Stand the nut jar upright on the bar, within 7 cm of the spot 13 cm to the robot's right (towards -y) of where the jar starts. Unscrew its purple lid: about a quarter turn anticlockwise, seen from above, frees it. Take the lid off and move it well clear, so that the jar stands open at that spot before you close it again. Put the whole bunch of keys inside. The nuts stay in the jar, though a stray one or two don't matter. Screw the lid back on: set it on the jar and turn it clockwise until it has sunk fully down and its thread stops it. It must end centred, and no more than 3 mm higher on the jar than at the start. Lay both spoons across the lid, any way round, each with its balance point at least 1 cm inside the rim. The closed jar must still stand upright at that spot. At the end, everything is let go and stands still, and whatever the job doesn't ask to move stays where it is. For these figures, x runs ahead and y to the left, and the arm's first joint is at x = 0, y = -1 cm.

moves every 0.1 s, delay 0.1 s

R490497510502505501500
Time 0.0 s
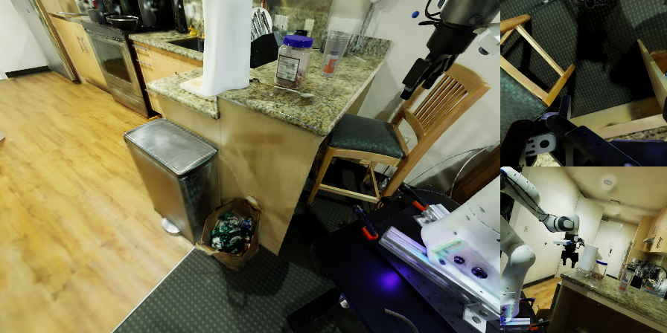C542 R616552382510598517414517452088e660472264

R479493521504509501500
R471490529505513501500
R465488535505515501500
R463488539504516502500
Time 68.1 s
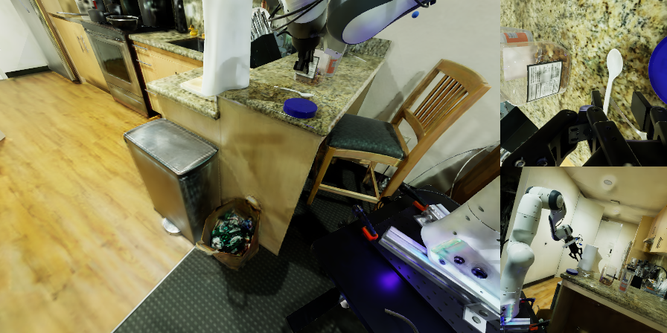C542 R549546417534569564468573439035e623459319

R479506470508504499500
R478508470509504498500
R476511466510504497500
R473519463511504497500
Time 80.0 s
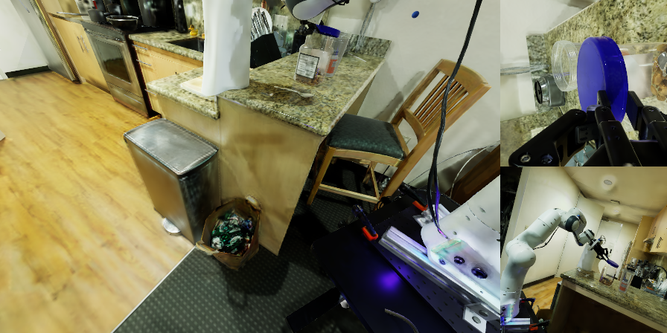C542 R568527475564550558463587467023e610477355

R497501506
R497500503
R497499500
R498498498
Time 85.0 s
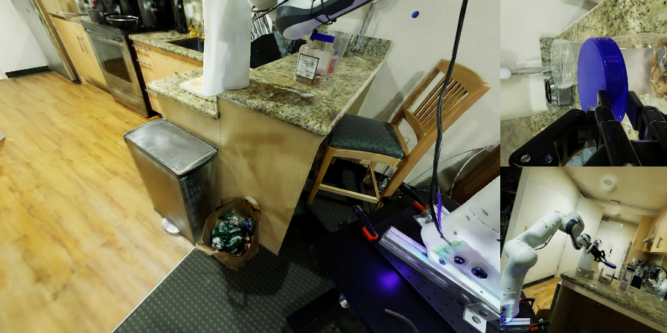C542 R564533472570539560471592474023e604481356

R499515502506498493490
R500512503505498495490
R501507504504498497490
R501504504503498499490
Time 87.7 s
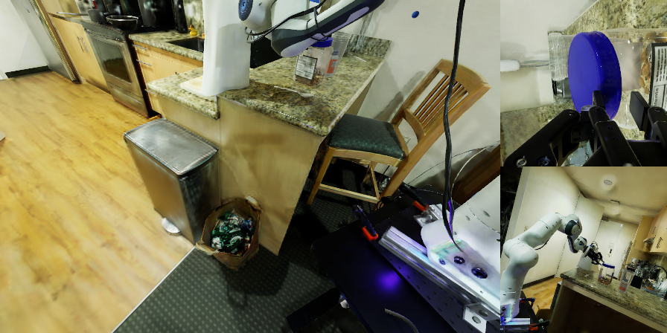C542 R558539470566536566473593476032e603481354

R503471494483484515500
R508467495483483514500
R511469497484483513505
R511471497484482513505
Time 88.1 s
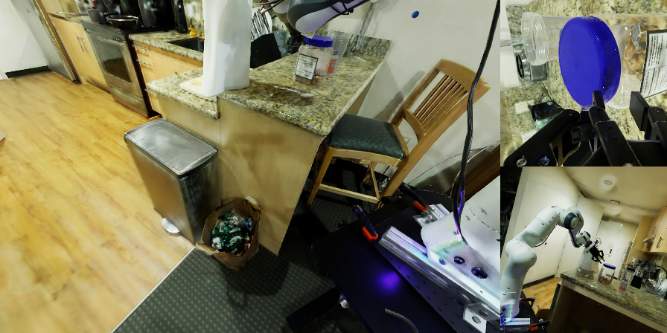C542 R558534471548558566460581457033e612472349

R511475498485482513508
R511478500485482513505
R512480502486482513509
R512481503486481512506
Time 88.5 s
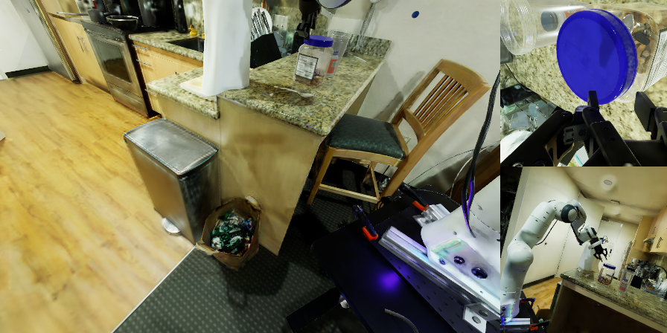C542 R560531473528573562455567441042e621467345

R513482504486481512510
R512483505486481513506
R511484506487481513511
R510484507487480513506
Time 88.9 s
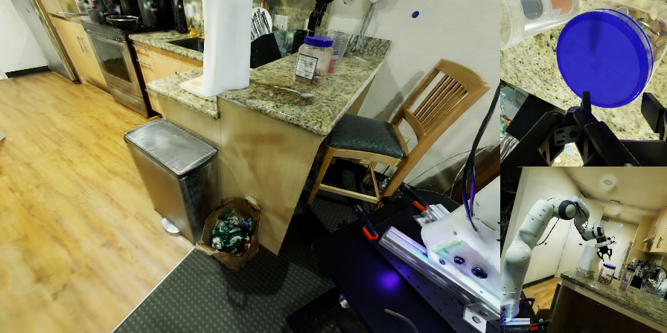C542 R564530476506585552455549425054e627465343

R509485507487480513511
R507484509488480514505
R504484510488479515511
R502487511487479515506
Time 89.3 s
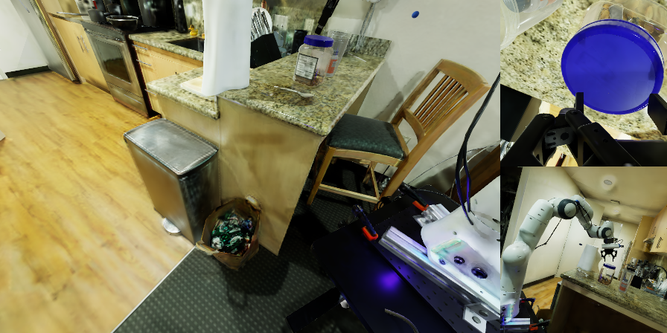C542 R570529478484590540460531414065e631465345

R499491510486478515508
R496493509487479515500
R493492508490482512500
R491492505493485510500
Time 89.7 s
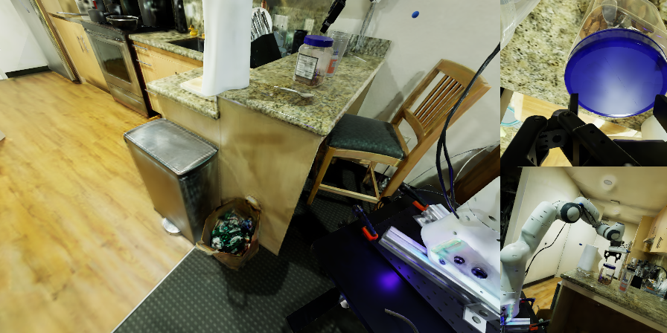C542 R573530480466591524469513406074e635468352

R489492502494486509500
R489492499494486509500
R491492498494486509500
R493491499496487508500
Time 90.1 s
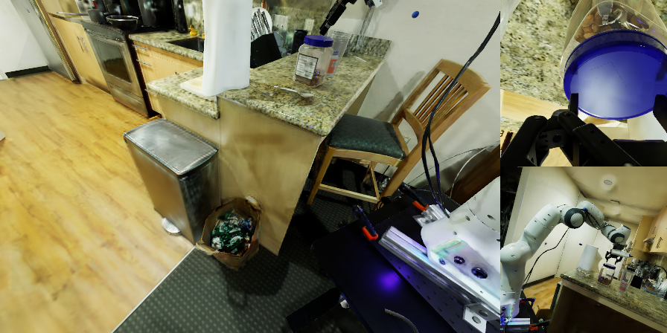C542 R572533481457589514476503403074e638472358

R494488500498489506500
R494486500500491504500
R494483499501492503500
R494483497501493503500
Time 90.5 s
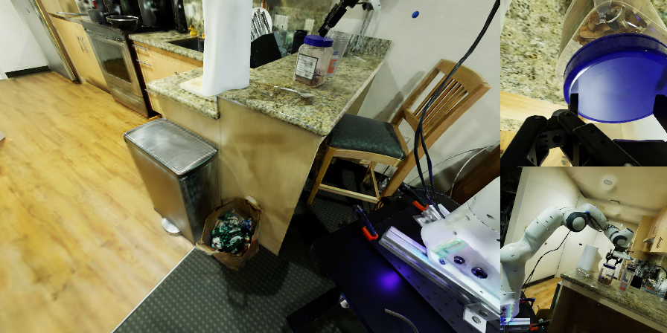C542 R572535482453588509480499402074e639475361

R495483497501493502500
R496484497501493502500
R498486498501495502500
R499491500501497502500
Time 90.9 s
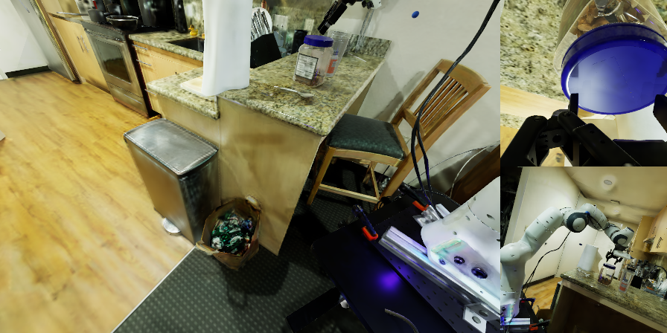C542 R570532481451587507484499401074e639475362

R500497500
hold
R499502499
hold
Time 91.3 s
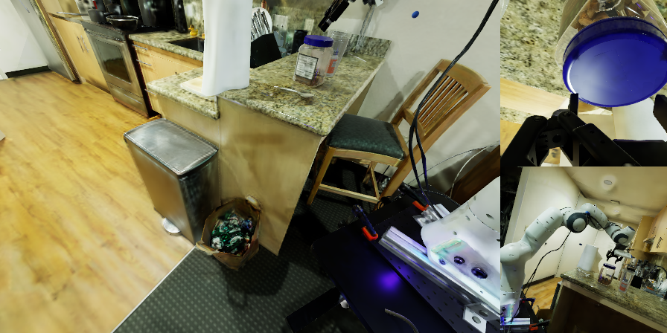C542 R570530481450586507486500401074e640475362

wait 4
R500505500
R499510499
R499509499
R499512499
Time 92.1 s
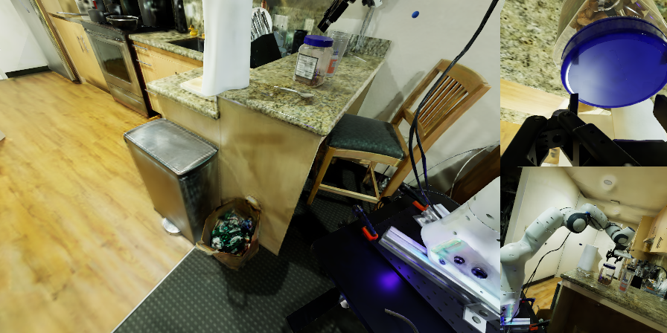C542 R570531481450586506486499401074e640475362

R499513500
R498514501
R498514501
R498514501
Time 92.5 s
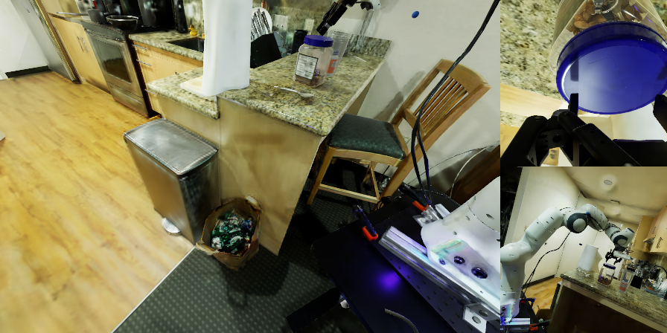C542 R570533480450586505486498401074e640475362

R498514501
R499511501
R499508501
R500507501
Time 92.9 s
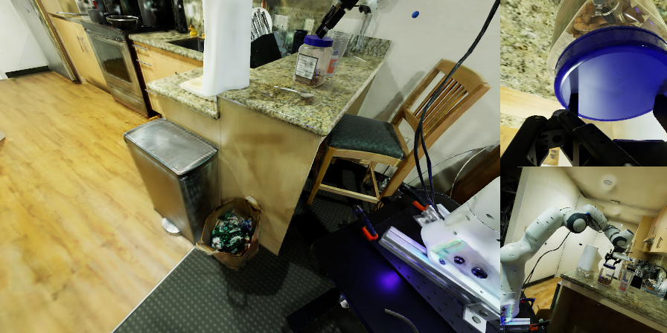C542 R569536480450586506486498401074e640475362

R500507501
R500507501
R501507500
R501507498
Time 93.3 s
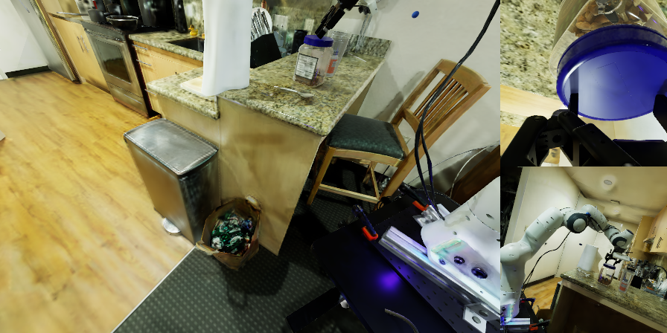C542 R569536481449586507486499401074e640475362

R502507497
R502506497
R502506497
R502506497
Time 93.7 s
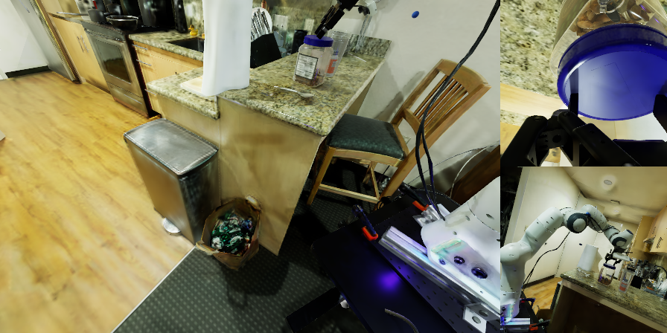C542 R568536481449586507486500401074e639475362

R503506498499508498500
R503506499499516498500
R504506499499524498500
R505506497498528498500
R507506495498530497500
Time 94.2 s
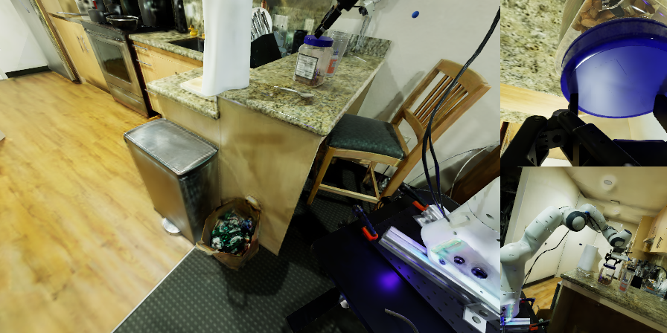C542 R568536483450585517469500405074e639473359

R508506494498531497500
R509506494498531497500
R509507493497531497500
R510507493497531496500
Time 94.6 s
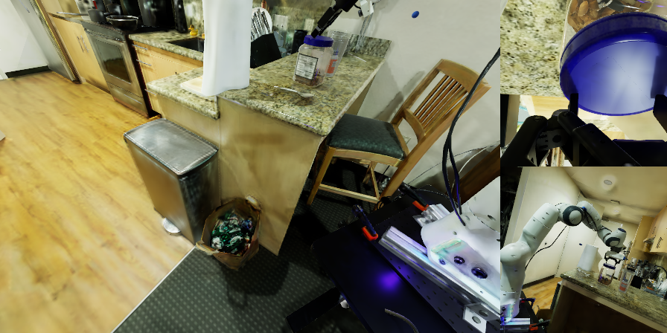C542 R568536484456585530443499418074e636469353

R509507492497530496500
R509507492497530497500
R508507492497530498500
R507507492497531498500
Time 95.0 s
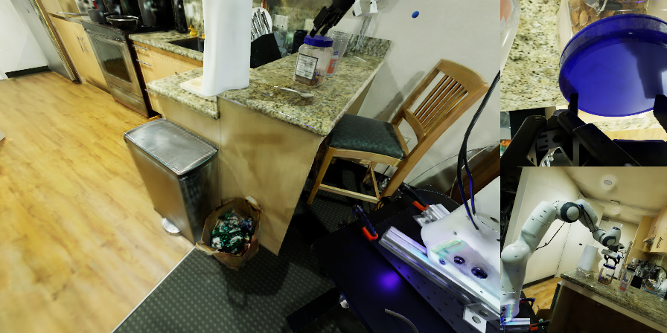C542 R569536485465585539424499435074e633467350

R507507492497531498500
R506507492498531498500
R505507492498530498500
R505507492498530499500
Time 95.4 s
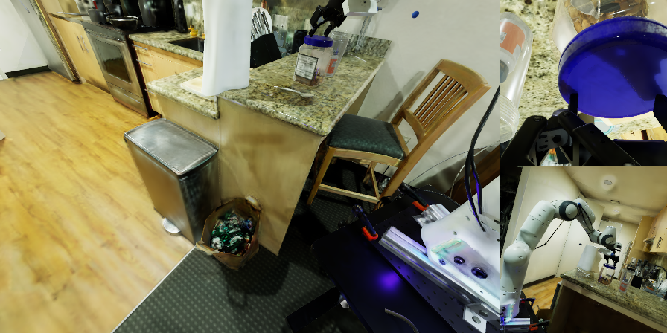C542 R571536485479586547409499460074e631466347

R504506493498531499500
R505507492497531499500
R505507492497531499500
R504507493496531499500
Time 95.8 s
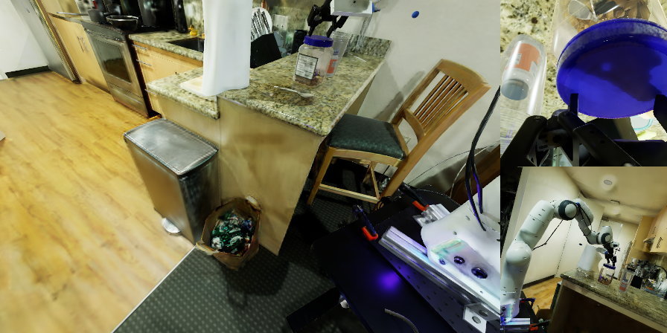C542 R572536485492585552401499487074e628466346

R504507494497532499500
R503507496497532498500
R503507499498532498500
R502507502498532498500
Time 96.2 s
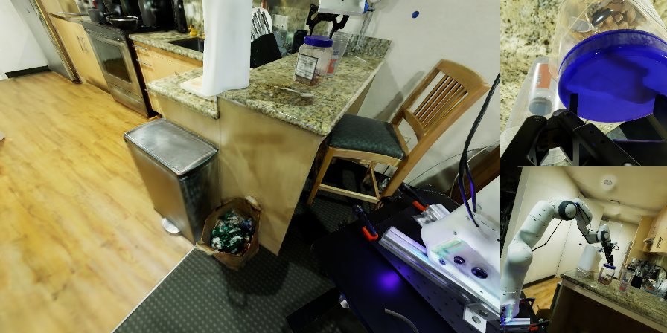C542 R573536482506586550401498515074e626466346

R502507504498532498500
R501507504499533498500
R500507504499533498500
R499507504500533498500
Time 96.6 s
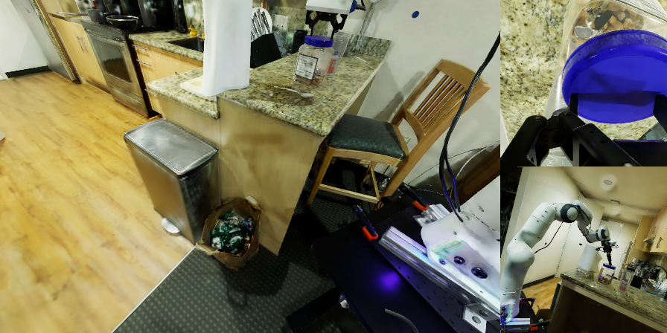C542 R575536481522587544411499546074e621470350

R498506503500533498500
R497506503500532498500
R497506503500532498500
R495506504500524499500
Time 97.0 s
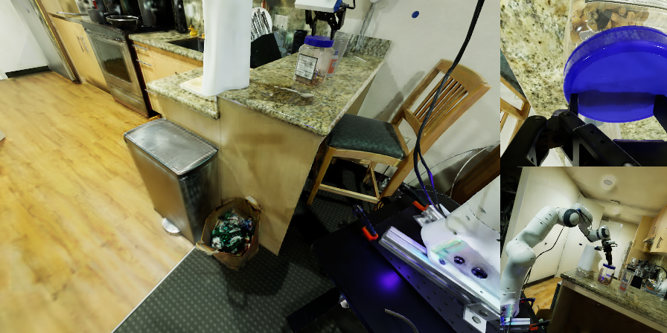C542 R576536481533587537426500567074e617474354

R494506505500516499500
R494506504501510499500
R494506503501507500500
R494506502500505500500
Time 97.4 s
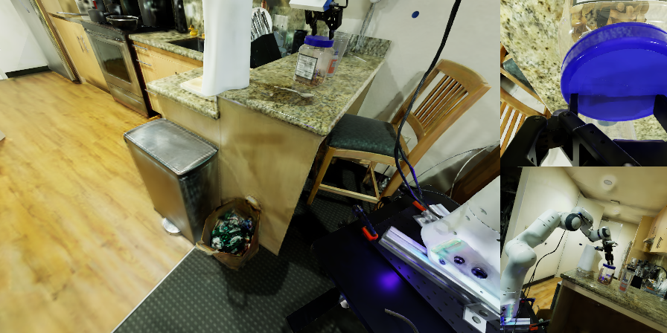C542 R576536481538587532435500576074e613478358

R494506502500505499500
R494506502500505499500
R494506501500504500500
R494506501500504500500
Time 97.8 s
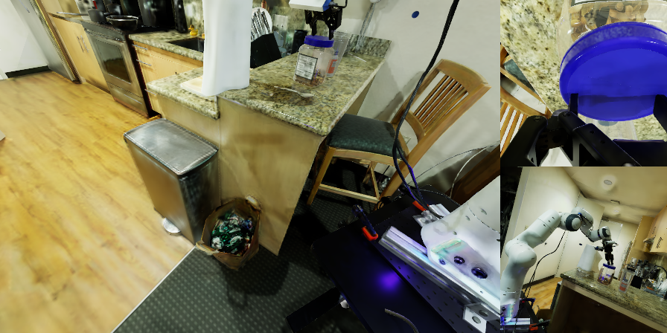C542 R576536482538587532436500577074e613478358

R495506501500504500500
R495506501500504500500
R495493500500506500500
R495481500500509500500
R492477494499504499495
R489476489499497499495
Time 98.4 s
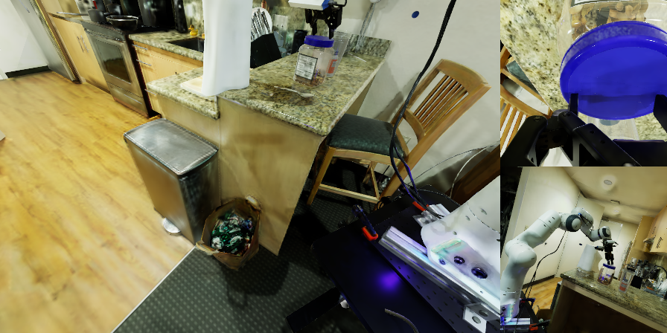C542 R576535481538587530437500578073e613479358

R485482481497489499488
R485487473495482499492
R486490467494478499486
R487492464495476500493
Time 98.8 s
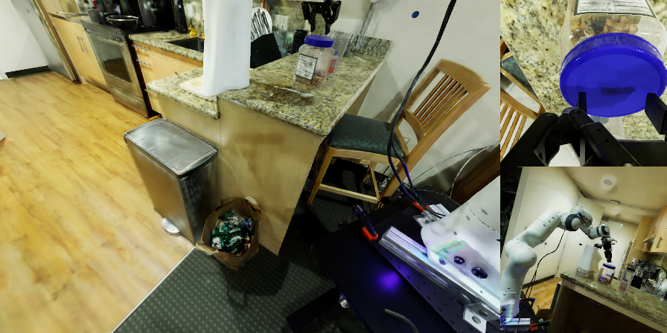C542 R570531477534588532427504568059e613476355

R489494462495475500487
R491495462495474500493
R493498463494474500488
R494500465494474500494
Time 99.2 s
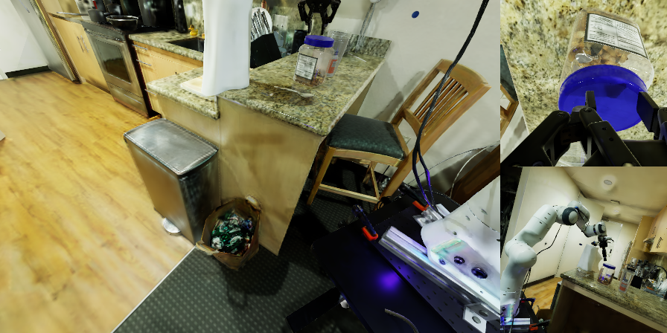C542 R564531469525590535411506546044e617470348

R495503468495474499491
R495506470495474499500
R495509472495474500492
R495511474495474500500
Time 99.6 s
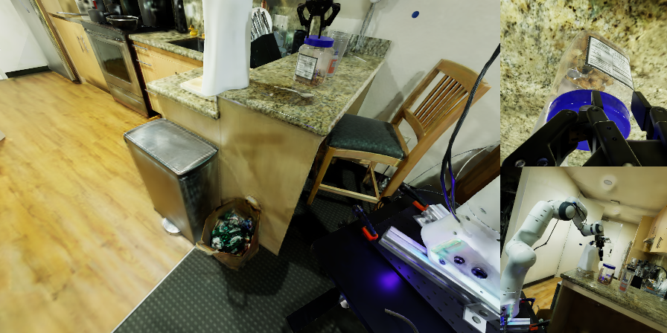C542 R561533462516592535403508523035e620466343

R496513476495474500495
R496514477495474500500
R496516479495474500500
R496517480496474500500
